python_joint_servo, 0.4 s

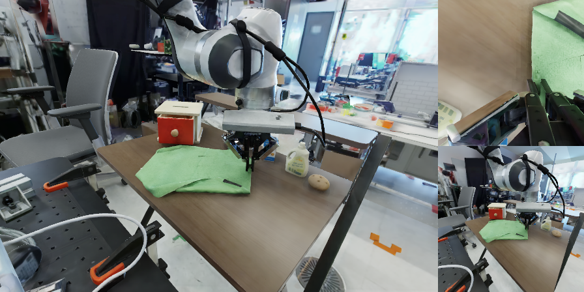R joints -7 41 -1 -107 4 156 -48, 653 -84 35, 11 1 -99, -60 80 -6, 9. Camera 240 -362 312, 66 63 -42, 71 -70 6
arm.servo_j([-0.122, 0.717, -0.011, -1.871, 0.061, 2.716, -0.832])
arm.gripper.move(0.009)

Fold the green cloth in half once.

arm.servo_j([-0.193, 0.563, 0.046, -2.032, 0.086, 2.777, -0.918])
arm.gripper.move(0.000)
